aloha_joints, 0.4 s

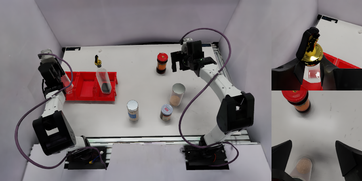R joints 12 90 76 -27 -1 0, 426 -209 195, 73 17 -66, 22 -97 0, 86. L joints 22 77 49 18 0 0, 408 472 235, 91 38 -19, 38 -92 0, 28. Camera -199 17 952, 53 3 -85, -1 -100 -4
[0.386, 1.349, 0.855, 0.309, -0.007, -0.003, 0.33, 0.208, 1.575, 1.332, -0.468, -0.015, 0.004, 1.00]

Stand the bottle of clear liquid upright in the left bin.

[0.386, 1.351, 0.857, 0.302, -0.007, 0.002, 0.78, 0.196, 1.470, 1.231, -0.389, -0.071, -0.029, 1.00]
